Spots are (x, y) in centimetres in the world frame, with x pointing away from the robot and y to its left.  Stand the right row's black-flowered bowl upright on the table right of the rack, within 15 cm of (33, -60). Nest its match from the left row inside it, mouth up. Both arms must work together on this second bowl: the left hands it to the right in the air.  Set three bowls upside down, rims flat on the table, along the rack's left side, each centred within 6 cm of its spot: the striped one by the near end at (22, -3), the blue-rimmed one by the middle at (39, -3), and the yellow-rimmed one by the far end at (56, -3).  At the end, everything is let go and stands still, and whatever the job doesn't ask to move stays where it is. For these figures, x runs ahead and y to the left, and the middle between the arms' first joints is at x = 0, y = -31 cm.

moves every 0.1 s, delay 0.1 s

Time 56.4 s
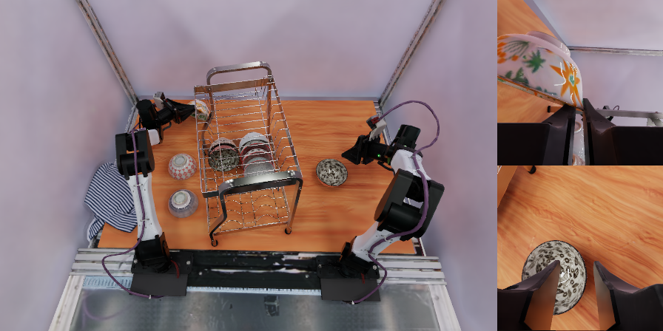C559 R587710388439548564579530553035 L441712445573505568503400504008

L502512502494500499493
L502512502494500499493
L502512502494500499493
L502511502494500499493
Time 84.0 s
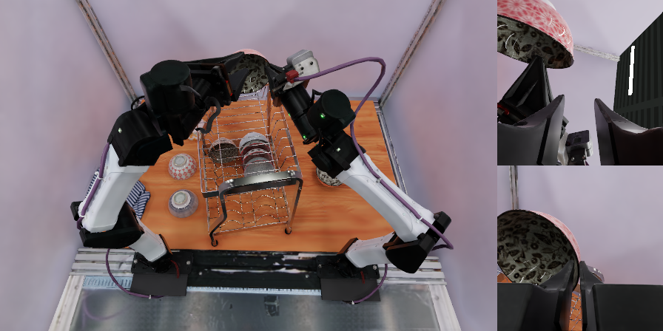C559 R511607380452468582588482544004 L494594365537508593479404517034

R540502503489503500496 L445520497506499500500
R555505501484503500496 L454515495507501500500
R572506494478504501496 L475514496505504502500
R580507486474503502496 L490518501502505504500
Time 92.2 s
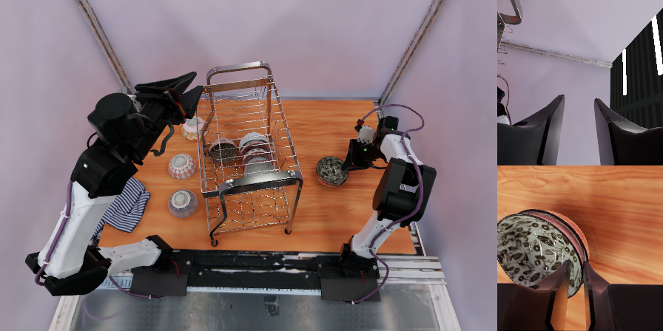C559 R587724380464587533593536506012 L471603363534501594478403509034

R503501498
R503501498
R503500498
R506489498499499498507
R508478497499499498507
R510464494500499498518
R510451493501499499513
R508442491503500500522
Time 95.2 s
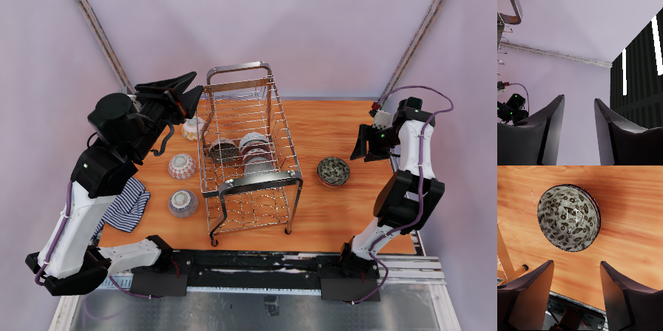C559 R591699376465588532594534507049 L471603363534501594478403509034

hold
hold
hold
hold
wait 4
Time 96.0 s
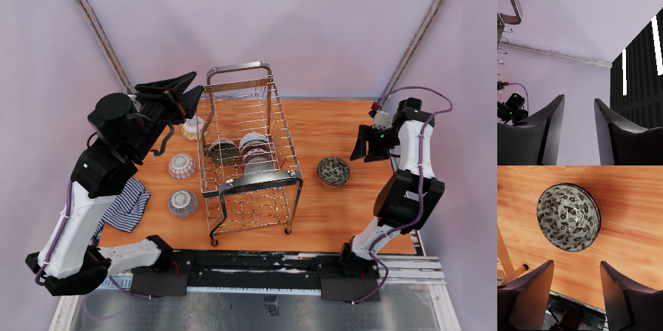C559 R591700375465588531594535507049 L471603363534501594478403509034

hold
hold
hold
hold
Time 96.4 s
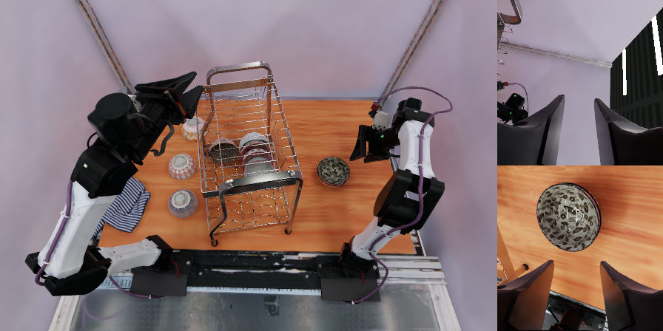C559 R591700375465588531594535507049 L471603363534501594478403509034

hold
hold
hold
hold
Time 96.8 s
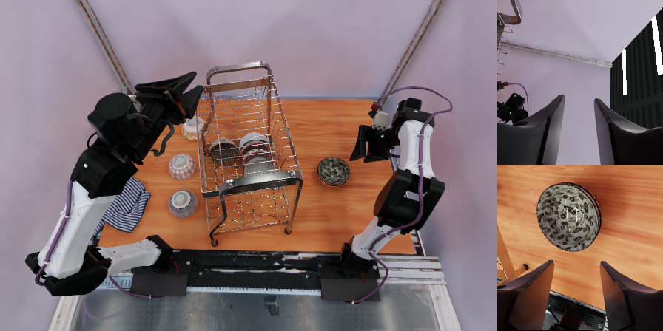C559 R591700375465588531594535507049 L471603363534501594478403509034

hold
hold
hold
hold
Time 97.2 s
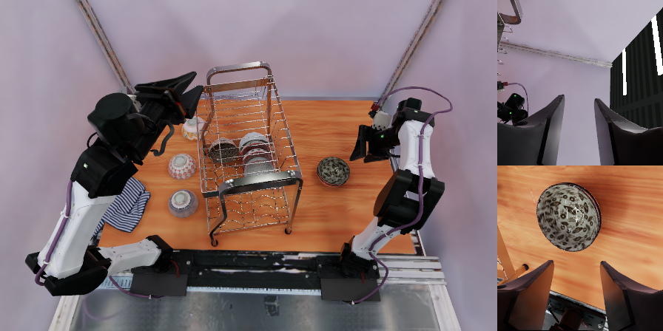C559 R591700375465588531594535507049 L471603363534501594478403509034

done
